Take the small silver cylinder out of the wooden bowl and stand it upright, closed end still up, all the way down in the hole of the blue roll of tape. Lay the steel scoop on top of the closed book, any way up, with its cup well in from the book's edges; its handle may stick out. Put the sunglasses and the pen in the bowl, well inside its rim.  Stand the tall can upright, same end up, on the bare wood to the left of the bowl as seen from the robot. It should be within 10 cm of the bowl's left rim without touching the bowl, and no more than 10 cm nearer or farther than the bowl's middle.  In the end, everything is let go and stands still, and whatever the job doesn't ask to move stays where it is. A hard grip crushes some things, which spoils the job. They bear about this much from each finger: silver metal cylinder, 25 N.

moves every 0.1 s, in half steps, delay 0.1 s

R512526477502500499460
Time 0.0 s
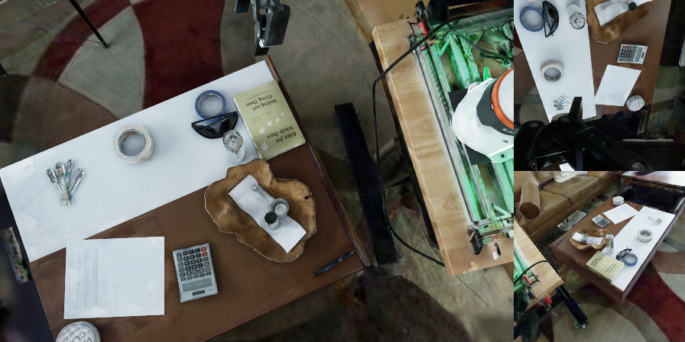C579 R493659337481594470533478408088e619566333

R523554456502498499460
R538590425506496498460
R548616406507498499462
R557630392509498498472
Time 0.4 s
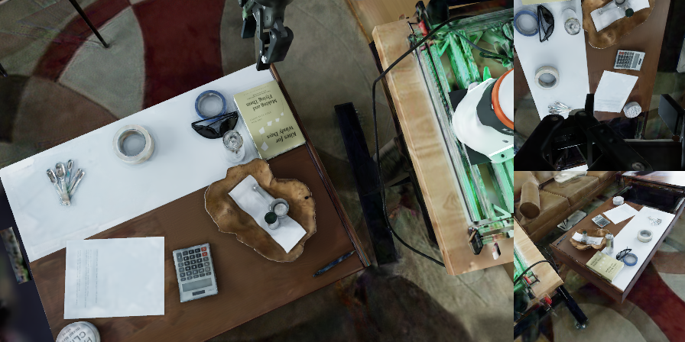C579 R496666330483594471535478409061e619566333

R563636390510496499481
R564636391511496498491
R561634394511496498500
R558634393511496498500
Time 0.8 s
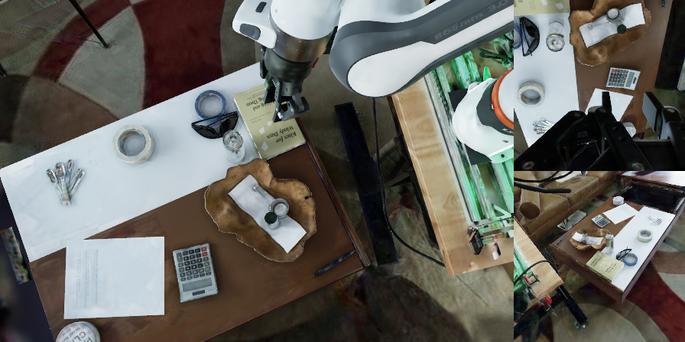C579 R505686313487596476538483409037e616566330

R556636393511496498500
R554638395513496497500
R554640397513496497500
R551642397515496495500
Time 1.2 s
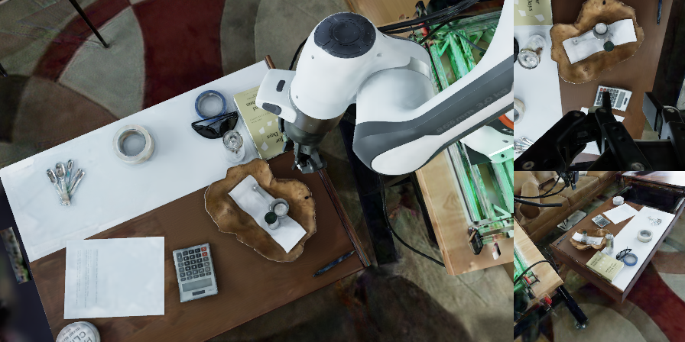C579 R514706296490598481542487410037e607567323

R550644399515496495500
R548646400515494495500
R545648400515494495500
R540650399515496495500
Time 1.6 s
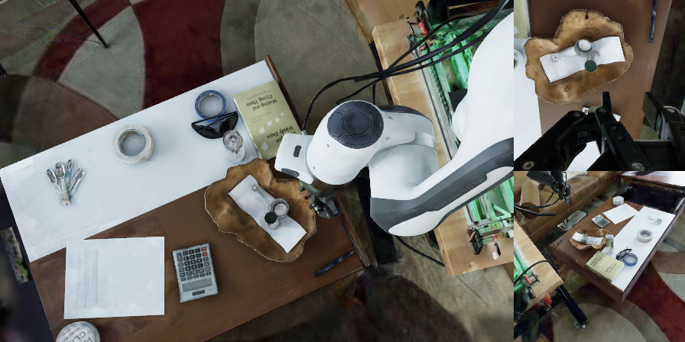C579 R525726280494599488546492412037e593572310

R535654398513496497500
R533658397513498497500
R531662399510498496500
R526664405510498496500
